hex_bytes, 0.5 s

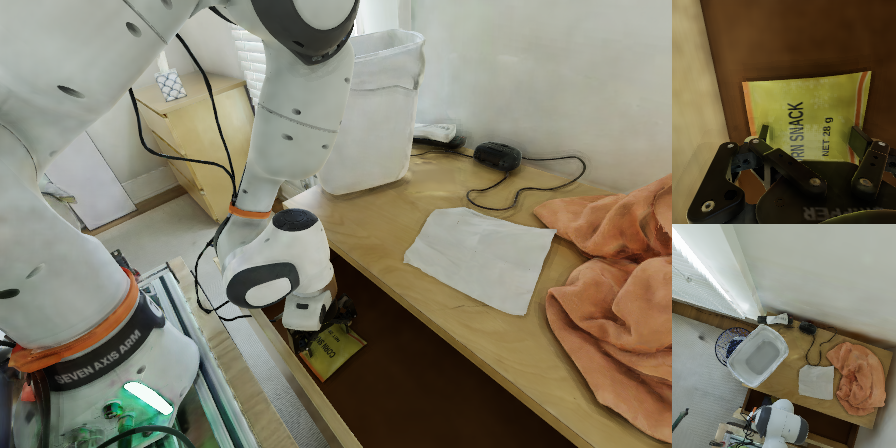R -114 638 403, -1 100 -2, 84 2 54, 88. Camera 423, -9 61 79, 99 15 0

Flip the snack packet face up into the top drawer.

7FC7F48047FB8047F81FB
